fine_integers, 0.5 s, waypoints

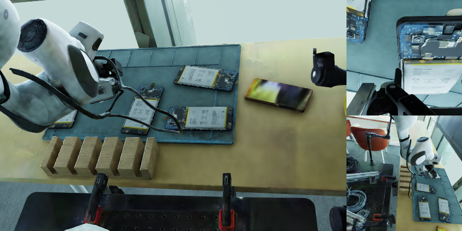R 654 239 45, 50 3 -86, -24 96 -11, 72. Camera -4 -198 714, 61 25 -75, 17 -97 -19
65444,23903,4460,-3585,25899,-558,7183

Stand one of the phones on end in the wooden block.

59621,20939,10975,-8758,27949,-2772,3122
